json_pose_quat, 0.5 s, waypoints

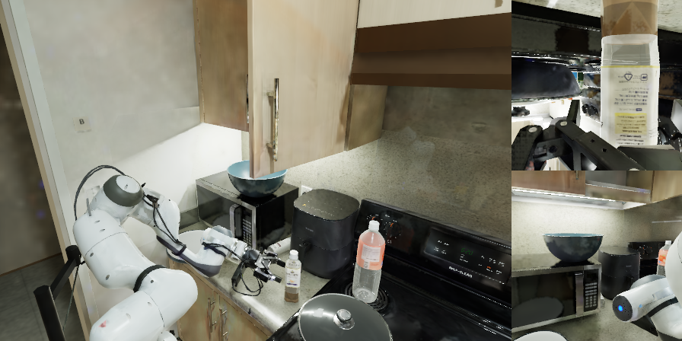R 520 -26 121, 38 -88 -30, 92 40 -1, 86. Camera -232 -530 858, 71 61 -33, 65 -76 0
{"arm": {"position": [0.520, -0.026, 0.121], "rotation": [0.494, 0.441, 0.674, -0.328], "gripper": 0.086}}

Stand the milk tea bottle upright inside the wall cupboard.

{"arm": {"position": [0.539, -0.061, 0.112], "rotation": [0.503, 0.432, 0.671, -0.331]}}
